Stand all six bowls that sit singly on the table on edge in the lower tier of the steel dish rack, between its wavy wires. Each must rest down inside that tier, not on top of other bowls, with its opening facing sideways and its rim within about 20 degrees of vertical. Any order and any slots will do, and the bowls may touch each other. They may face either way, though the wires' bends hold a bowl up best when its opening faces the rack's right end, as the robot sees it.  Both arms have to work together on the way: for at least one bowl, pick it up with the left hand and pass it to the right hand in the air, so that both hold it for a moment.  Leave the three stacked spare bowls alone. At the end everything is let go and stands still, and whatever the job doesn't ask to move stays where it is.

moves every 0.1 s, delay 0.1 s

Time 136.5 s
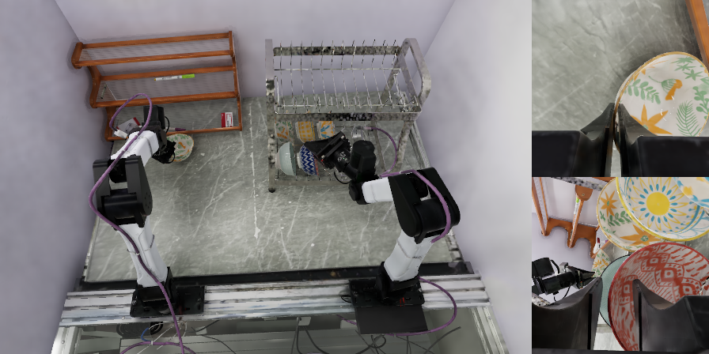C560 R534710399446517582540591508033 L415734404469587539543476587005

L501458519512502500500
L501460520512501500500
L501467519511501500500
L501481513507501499500
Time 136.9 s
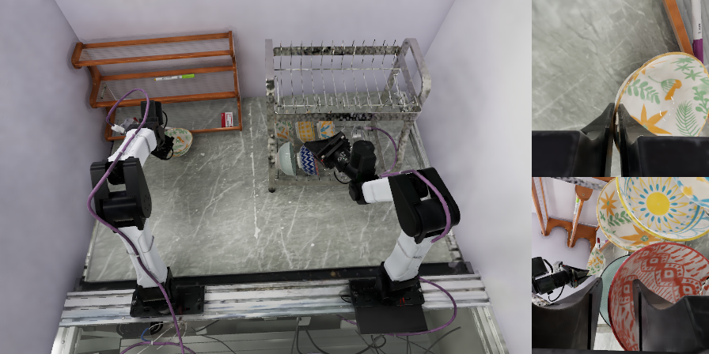C560 R534710399446517582540591508033 L414727407468584544544472585005

L502497506503501499500
L502507502
L503508502
L502508501
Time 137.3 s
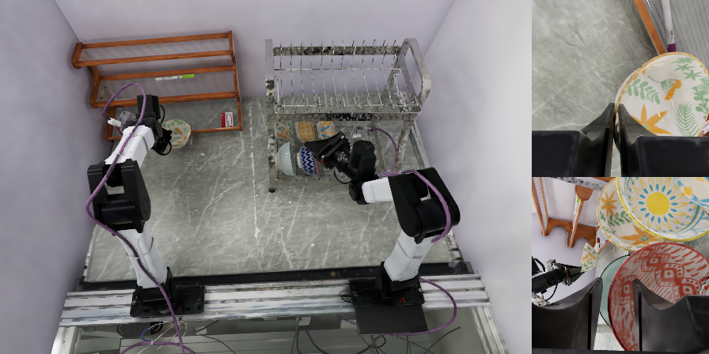C560 R534710399446517582540591508033 L414722409468582548544468584005

L501509500
L501509499
L500510498
L500510497
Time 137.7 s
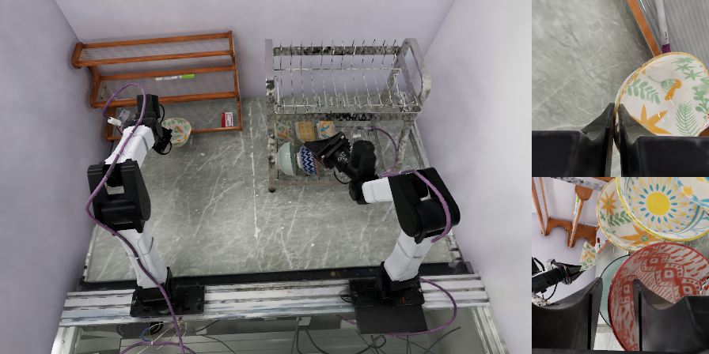C560 R534710399446517582540591508033 L414721410469581550545466583005

L500510496
L500509496
L500508497
L500505499
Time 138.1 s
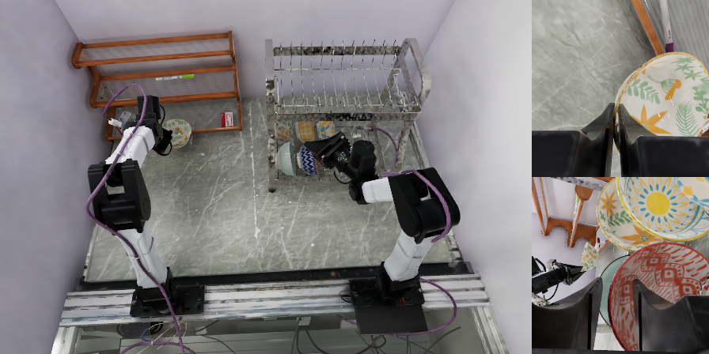C560 R534710399446517582540591508033 L414723410469581549545467583005

L500502499
hold
hold
hold
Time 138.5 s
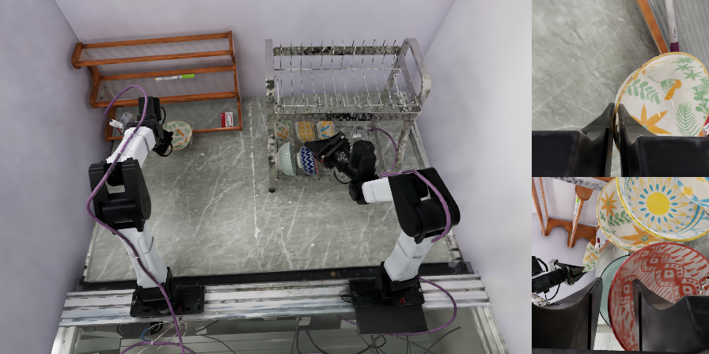C560 R534710399446517582540591508033 L415724409469582548545468584005

R508499492500497499500 L503496490495507507490
R516498484499494497500 L506494479489514514496
R523487475508492494500 L515487468485525522496
R528484468516492491500 L525479459482532527496
R527489451526489484500 L532470455482538530496
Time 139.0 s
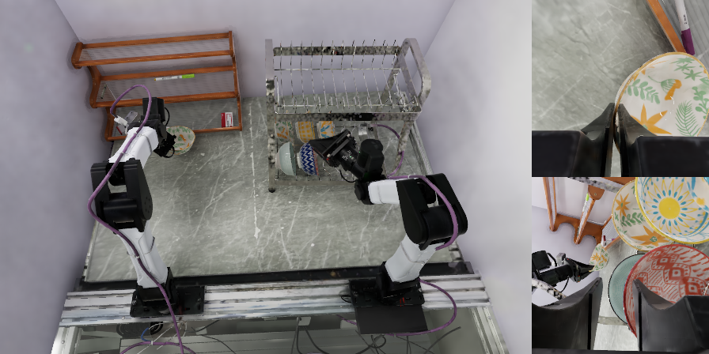C560 R538703396443512581540590515033 L417725406467583545558480579005

R524491439536486478500 L532460455484539530496
R514497438538486473500 L527457456485539531496
R505498443539486471500 L523460455484538532496
R488502455539486468500 L521465453483537533496
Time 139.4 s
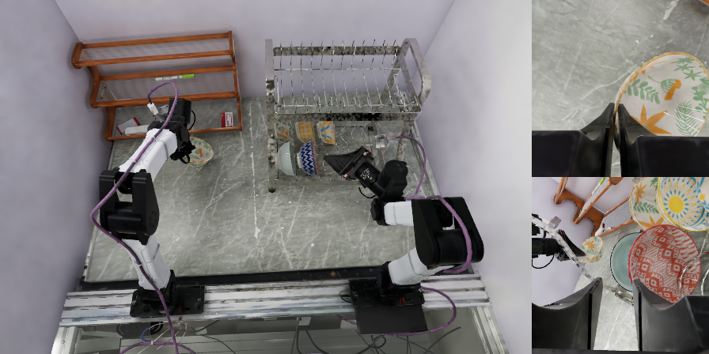C560 R547700381437499577551575543033 L431718396467582547587507549005

R478509463538486466500 L521468452483537533496
R466518474534487464500 L519469453484536532496
R458526482530488463500 L516468455485534531496
R453526486531488463500 L511470464490527525496
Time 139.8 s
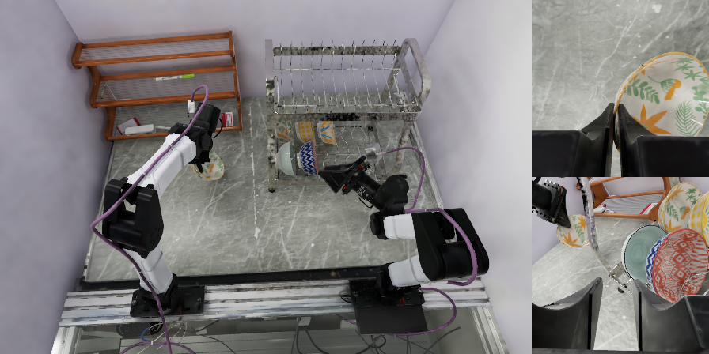C560 R539699370424492565558537573033 L444711386466580550593534509005

R451528490531488463500 L507474472493520520496
R451527495533488463500 L502480483498510511496
R449526499534487464500 L500485492502503504496
R450532502534487463505 L496487495503500502496
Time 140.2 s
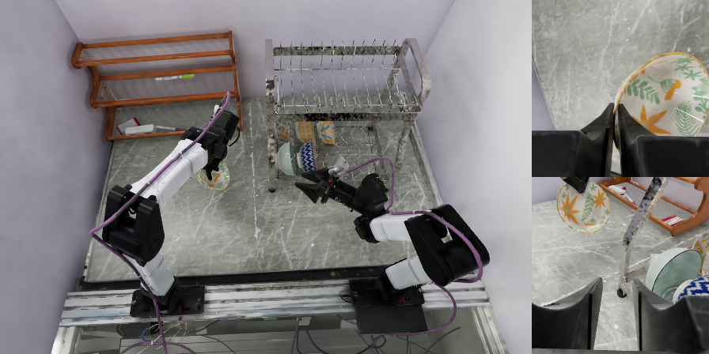C560 R521701364412495547547491588033 L450707380467579552588545487005

R451536502534487463505 L494487495503499502496
R451539504535487463500 L494487495503499502496
R451540504535486463500 L494487495503499502496
R451542507536485463500 L494487495503499502496
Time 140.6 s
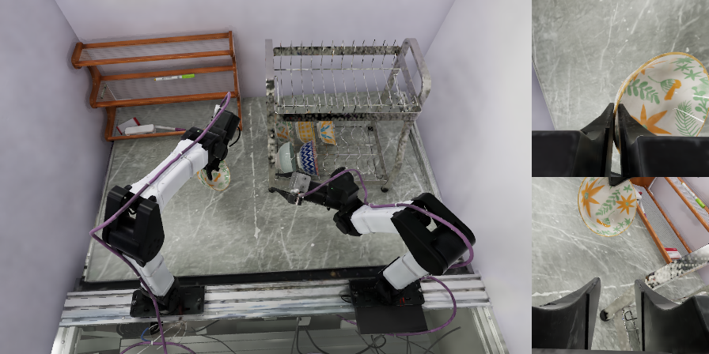C560 R503703363405505532524447581038 L451706380468579552588545487005

R451543509536485462500 L494488495502499502496
R454543512535486464500 L494489495502499502496
R457544512532487465500 L495492496
R468542510524489471500 L495497496
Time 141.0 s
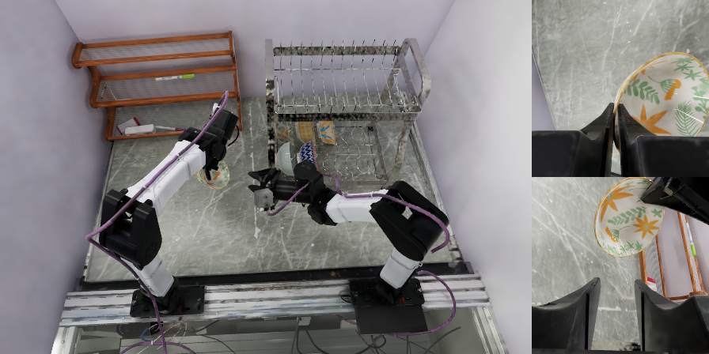C560 R485706365404520522496417556038 L450703380468577555589545489005

R477538508517492477500 L497501497
R488531502508495485500 L499502498
R494524498501497492500 L500502499
R498521496497498495500
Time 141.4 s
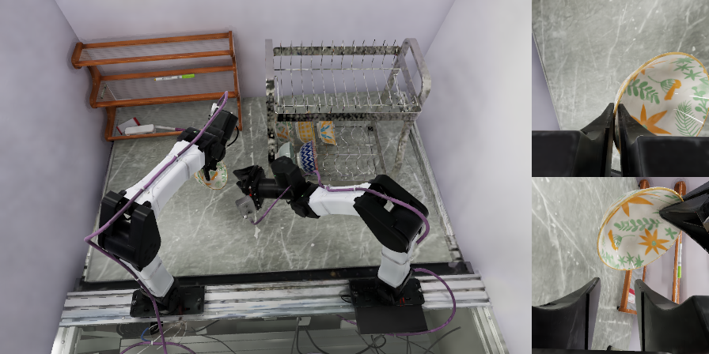C560 R476710368407530520479409537038 L449703379466577554588547489005

R499520496496498495500
R499520497496499495500
R499520497496499495500
R500521496496499495500
R500521496496499495500
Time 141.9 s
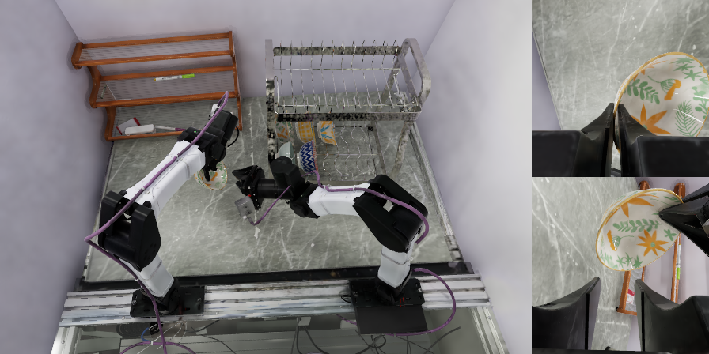C560 R476709368407530520479409536038 L449703379466577554588547489005

R500520496496499495500
R500515497497499496500
R500507498
hold
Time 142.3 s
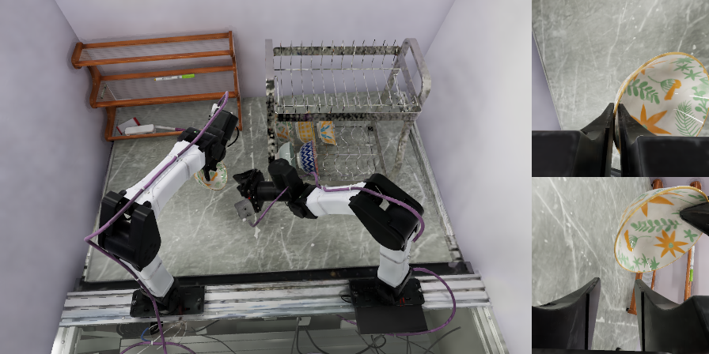C560 R476715367408535519475412540038 L449703379466577554588547489005

R499498500
R499498500
R499498500
R499498500
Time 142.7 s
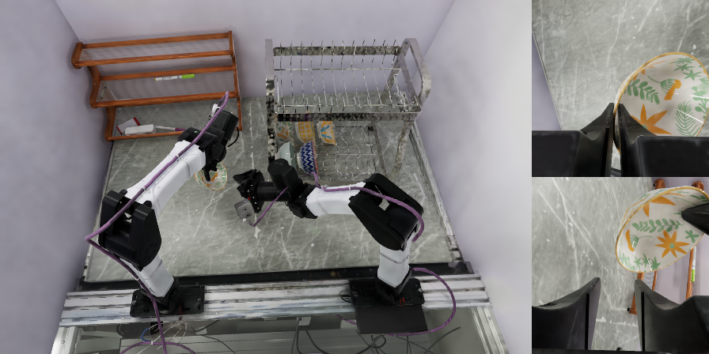C560 R476715367408535518474412540038 L449703379466577554587547488005

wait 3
R489501503500501502500
R478503506500502504500
R468508507499501503500
R466513508498502503500
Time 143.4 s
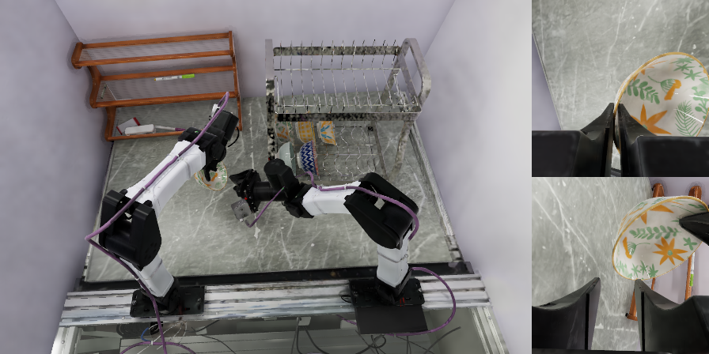C560 R472716367408534517474411539038 L449703379466577553587547488005

R471513509498503501500
R476513509498504500500
R486506506499503500494
R493501503500501501494
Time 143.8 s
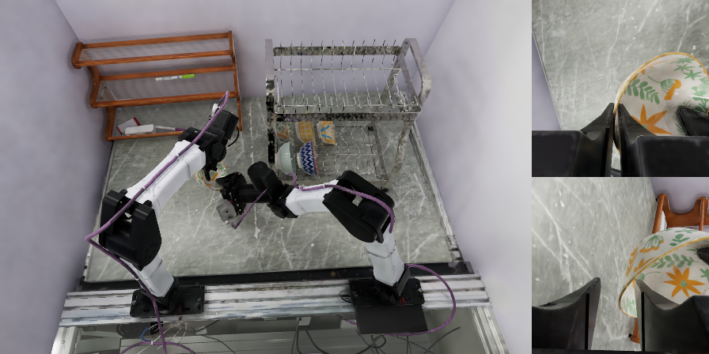C560 R462721368407534515474412539037 L449703379466577554587547488005

R500500502499501501489
R501500503499502501489
R501500503499502500489
R501500503499502500489
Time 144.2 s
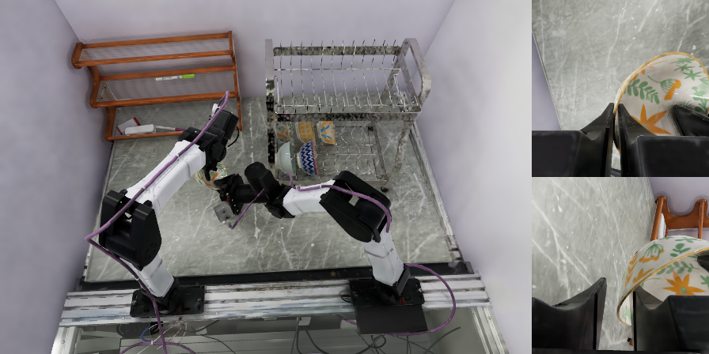C560 R460721368407534515474411539024 L449703379466577554587547488005

R502502503499502500489
R503503502499502500490
R503505502498502499492
R504506501498501499494
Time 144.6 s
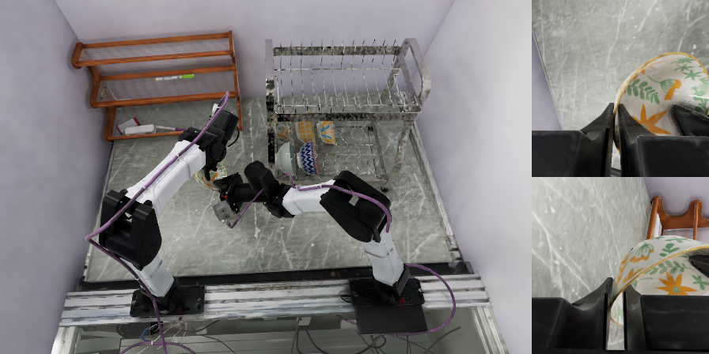C560 R460719368407532515476411538011 L449703379466577553587547488005

R504506501499501498495
R504506501500500498495
R503505500501500498504
R503505500
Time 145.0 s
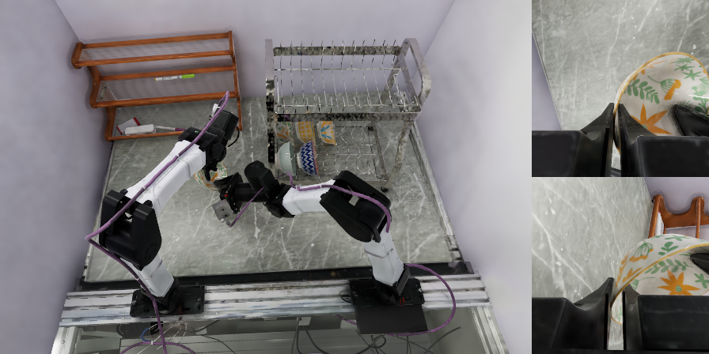C560 R460719369407532516476412541010 L449703379466577554587547488005

R503505500
R503505500
R503505500
R502505499
R502505499
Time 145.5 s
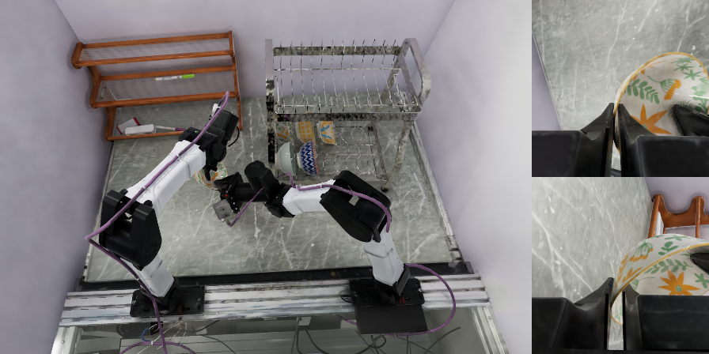C560 R460719369407532516476411540010 L449703379466577554587547488005

R502505499
R502505498
R502505498
R501504498
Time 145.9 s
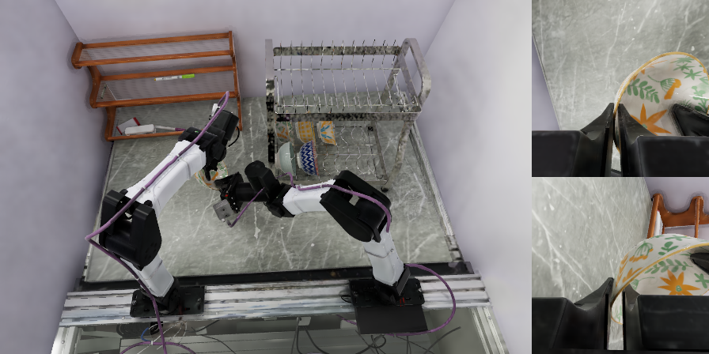C560 R460720369407532516476411539010 L449703379466577554588547489005

R501504498
R501504498
R501504498
R501504498
R501504498 L499500499500500500530
R500504498 L500500500500500500530
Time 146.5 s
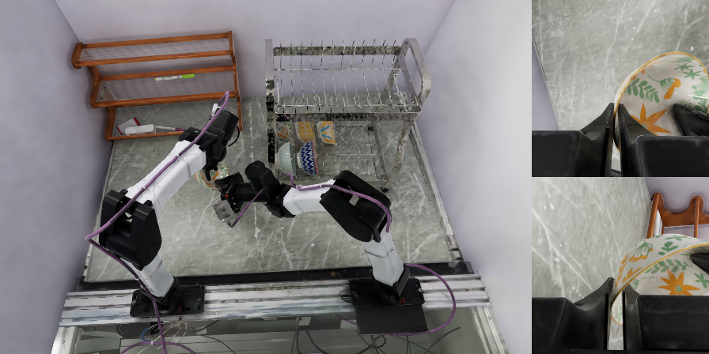C560 R461720369407533517476411539009 L450703379466577554588546489007

L500500500500500500526
R492480504502500506504
R486461508506500511500 L499502498
R485457509507500512500 L499502497
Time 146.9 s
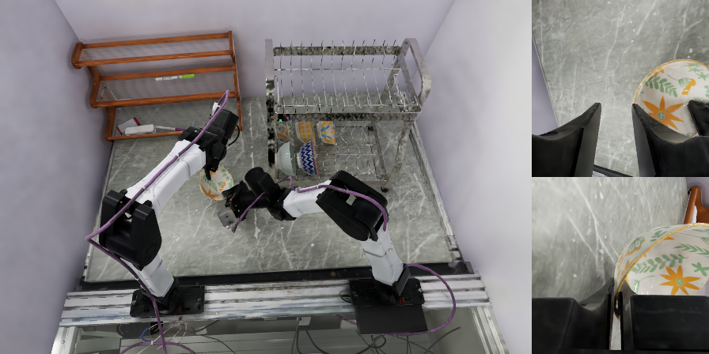C560 R465732366412545513465418545006 L450703380467577555588546489034

R485458509507500512500 L499502497
R486460508507500512500 L499502497
R489466506505500510500 L499502498
R494475503504500507500 L499502498
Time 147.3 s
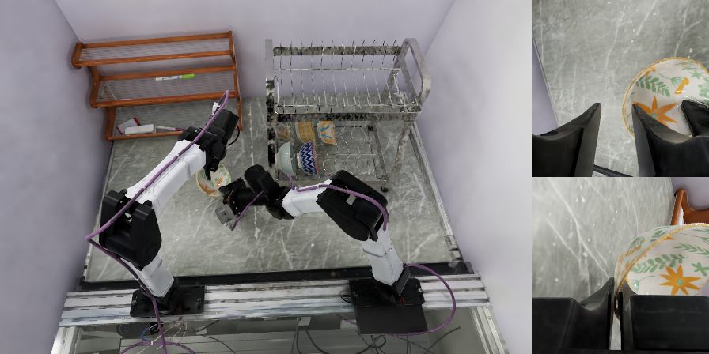C560 R462727368409539515470414542006 L450703380467577555588546489034

R497484501502500504500 L499502498
R498493500 L499502498
L499502498
R501505499 L499502498
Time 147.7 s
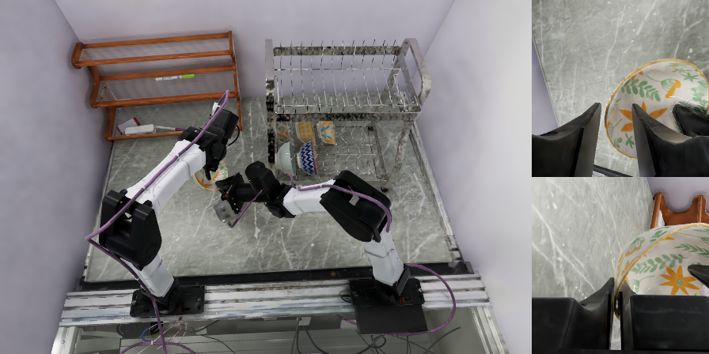C560 R461720369407533516476411539006 L450703380467577555588546489034

R501506498 L499502498
R501506499 L499502498
R501506499 L499502498
R501506499 L499502498
R501506499 L499502498
R501506499 L500502498
R501506499 L500502498
R501506499 L500501499
R501505499
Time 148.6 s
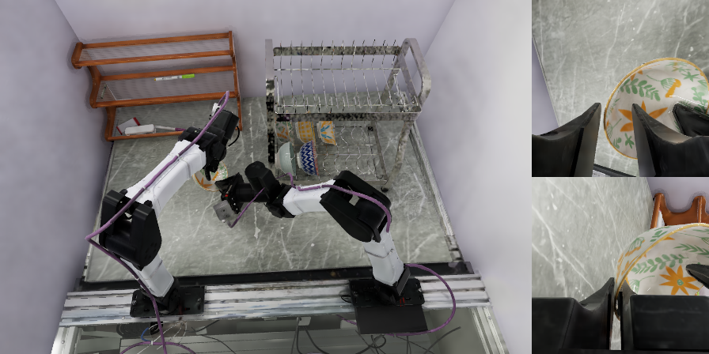C560 R461720369407533516475411539006 L450703379466577554588546488034

R501504500
R501504500
R501503500
R501502500
